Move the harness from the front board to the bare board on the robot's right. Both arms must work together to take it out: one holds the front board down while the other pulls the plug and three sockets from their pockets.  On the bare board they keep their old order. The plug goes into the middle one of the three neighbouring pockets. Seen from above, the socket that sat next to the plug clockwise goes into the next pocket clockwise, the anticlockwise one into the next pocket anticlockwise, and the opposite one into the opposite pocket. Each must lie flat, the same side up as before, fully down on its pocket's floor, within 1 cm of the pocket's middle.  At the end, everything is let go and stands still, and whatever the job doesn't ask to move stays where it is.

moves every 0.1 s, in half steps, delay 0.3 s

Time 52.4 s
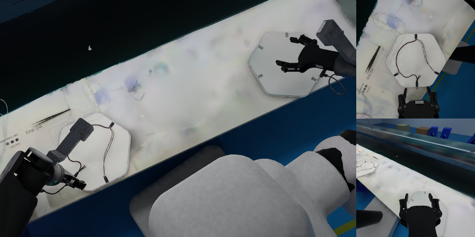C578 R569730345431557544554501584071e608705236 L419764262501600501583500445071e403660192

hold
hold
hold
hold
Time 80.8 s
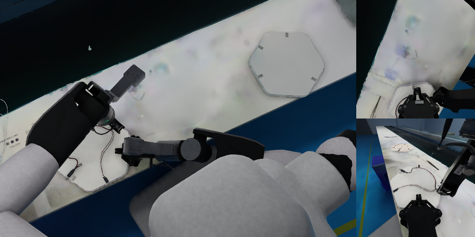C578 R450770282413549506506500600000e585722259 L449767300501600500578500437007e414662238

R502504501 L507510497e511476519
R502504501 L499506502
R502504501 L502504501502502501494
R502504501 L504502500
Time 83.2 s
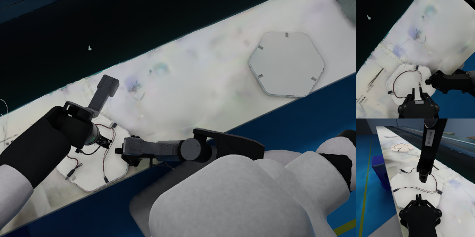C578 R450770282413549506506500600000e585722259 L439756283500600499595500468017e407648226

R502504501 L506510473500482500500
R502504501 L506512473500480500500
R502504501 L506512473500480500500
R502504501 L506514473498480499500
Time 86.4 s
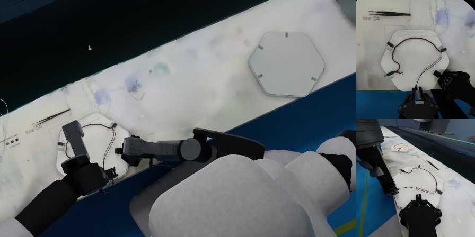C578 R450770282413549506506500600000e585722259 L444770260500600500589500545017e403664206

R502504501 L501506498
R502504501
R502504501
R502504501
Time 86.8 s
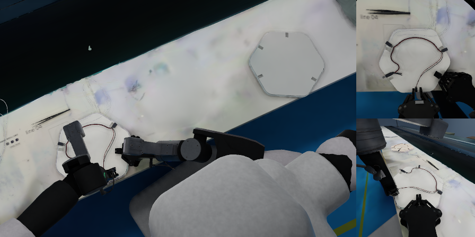C578 R450770282413549506506500600000e585722259 L444771260500600500589500545017e403666205

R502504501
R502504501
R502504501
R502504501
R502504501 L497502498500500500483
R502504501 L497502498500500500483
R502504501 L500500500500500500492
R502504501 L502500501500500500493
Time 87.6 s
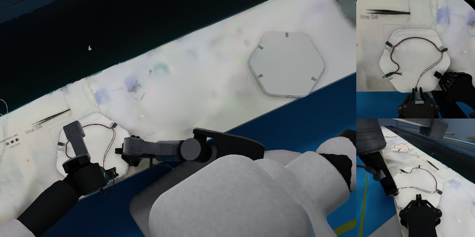C578 R450770282413549506506500600000e585722259 L444772260500600500589500545013e403666205

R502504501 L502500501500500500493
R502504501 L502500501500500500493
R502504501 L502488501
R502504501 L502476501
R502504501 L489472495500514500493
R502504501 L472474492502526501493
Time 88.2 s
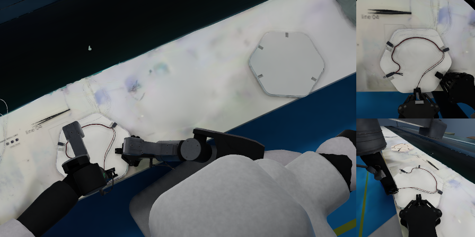C578 R450770282413549506506500600000e585722259 L444772260500600500589500545008e403666204

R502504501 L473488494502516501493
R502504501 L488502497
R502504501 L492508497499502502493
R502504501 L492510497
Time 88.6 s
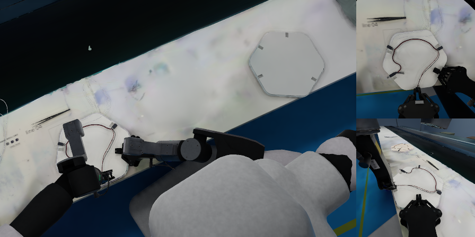C578 R450770282413549506506500600000e585722259 L442767259500600500594500535008e403663202

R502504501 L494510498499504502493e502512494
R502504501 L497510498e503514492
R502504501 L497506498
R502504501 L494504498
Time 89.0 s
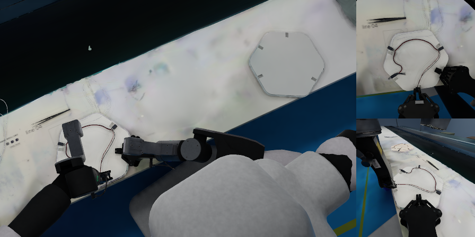C578 R450770282413549506506500600000e585722259 L441768259500600500594500533008e403663201

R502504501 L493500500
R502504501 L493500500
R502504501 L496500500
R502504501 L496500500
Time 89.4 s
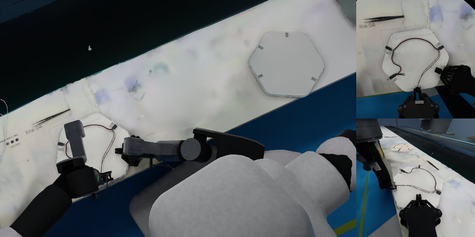C578 R450770282413549506506500600000e585722259 L441769259500600500595500532008e403665201

R502504501 L496500500
R502504501
R502504501
R502504501
R502504501
R502504501 L500494500500500500514
R502504501 L500488500500500500510
R502504501 L473470494501506498508
R502504501 L444456488501510498500
R502504501 L423450486502510501500
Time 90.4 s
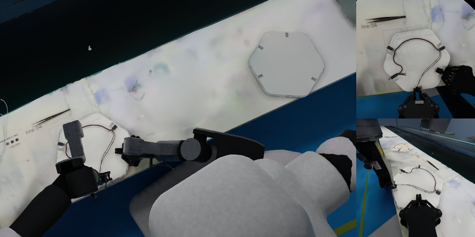C578 R450770282413549506506500600000e585722259 L440769259499600500595501532013e403664199

R502504501 L426450486502510501500
R502504501 L428450487502510501500
R502504501 L428450487502510501500
R502504501 L426450486502510501500
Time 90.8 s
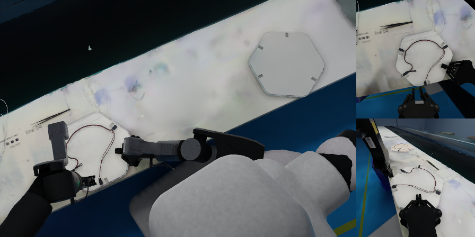C578 R450770282413549506506500600000e585722259 L428760255500600499597500524017e403658189

R502504501 L426450486502510501500
R502504501 L426450486502510501500
R502504501 L426450486500510500500
R502504501 L424450485500508500500
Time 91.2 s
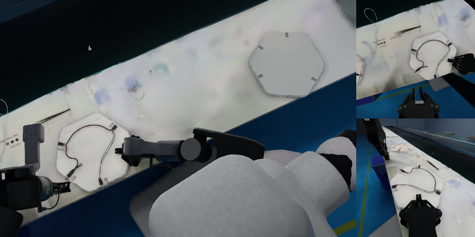C578 R450770282413549506506500600000e585722259 L413750251500600499599500515017e405653180

R502504501 L417442482501510503500
R502504501 L440456490501506503500
R502504501 L471476498
R502504501 L496494500
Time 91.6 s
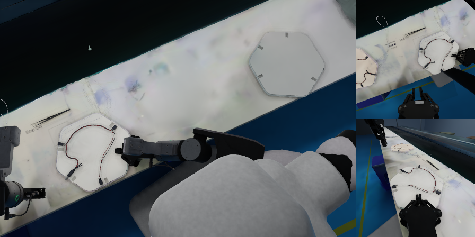C578 R450770282413549506506500600000e585722259 L402743249501600499600499508017e406647176

R502504501
R502504501
R502504501
R502504501
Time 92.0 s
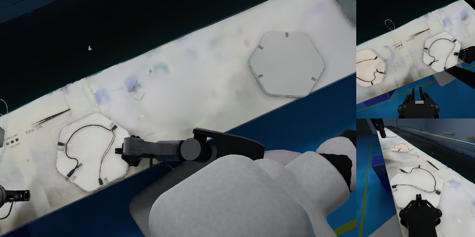C578 R450770282413549506506500600000e585722260 L396739248500600500600500507017e407641175

R502504501
R502504501
R502498501500500500525
R502494501500500500525
R502492508506492487520
R503492518511482476506
R499488528513478473500
R496484533515480474500
R493480533516480475500
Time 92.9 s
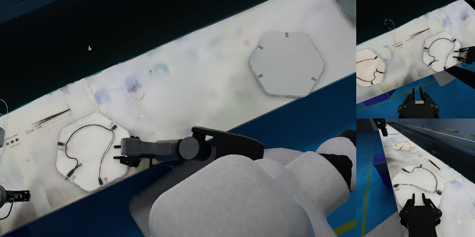C578 R450770281416554502501499600024e584722262 L397739248500600500600500507017e407641175

R492476531516478475500
R489474528515478476500
R485470526514476478500
R487472525514476478500
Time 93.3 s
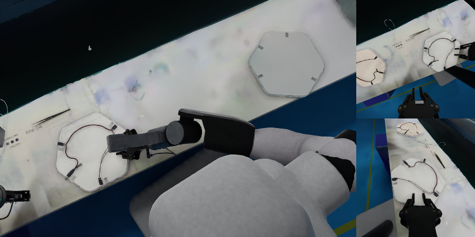C578 R452769285433574494483492598026e576721278 L397739248500600500600500507017e407641175

R485472526514476478500
R487474525514476478500
R484472528515476476500
R484474525515476476500
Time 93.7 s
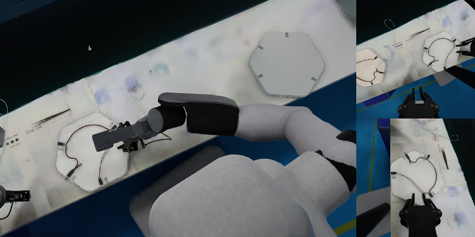C578 R452767289447584490468491594026e566717293 L397739248500600500600500507017e407641175

R484472525517476478500
R488474523515476476500
R487474525513474475500
R487476525515474476500
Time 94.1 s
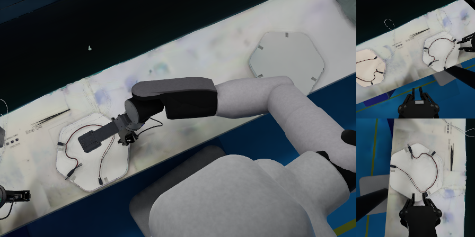C578 R452765293466594490452492587026e553706307 L397739248500600500600500507017e407641175

R487476525515476476500
R489478521513476475500
R488478523513474475500e419410505
R489482514510484488500e448436502
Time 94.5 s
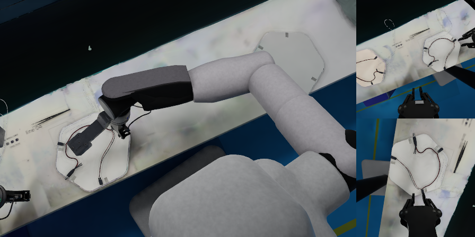C578 R452762296487599494437497577026e539692315 L397739248500600500600500507017e407641175

R487484516508494498500
R496494500
R496496495
R497496493
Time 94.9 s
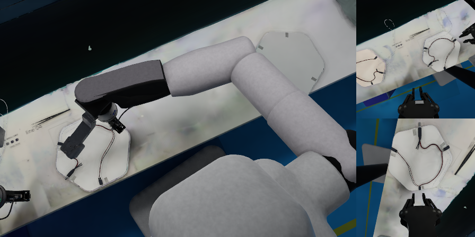C578 R451760300501600500428501570026e527680316 L397739248500600500600500507017e407641175

R497496493
R497496493
R498498496
hold
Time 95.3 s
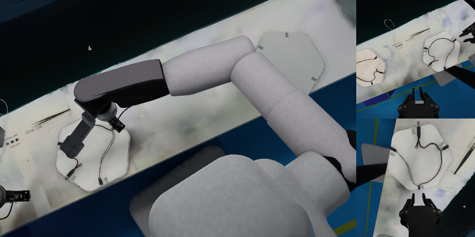C578 R450760300501600500428501570026e527679316 L397739248500600500600500507017e407641175

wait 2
R497522498500494500500e492500495
R489564498500484500500e481500485
R490574505502486501500e476500482
R496542509503494499500e488500490
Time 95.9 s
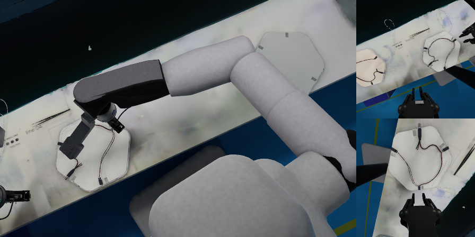C578 R450760299500600499427501568026e526679316 L397739248500600500600500507017e407641175

R499510509
R498500503
hold
hold
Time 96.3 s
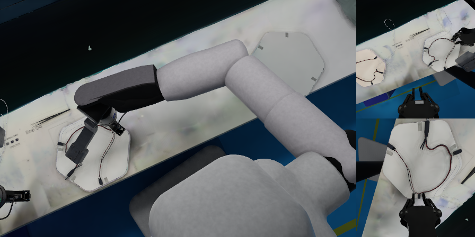C578 R448770299500600499422501562026e523679314 L397739248500600500600500507017e407641175

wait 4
R500500500500500500474
R500500500500500500474
R500500500500500500486
R500500500500500500493
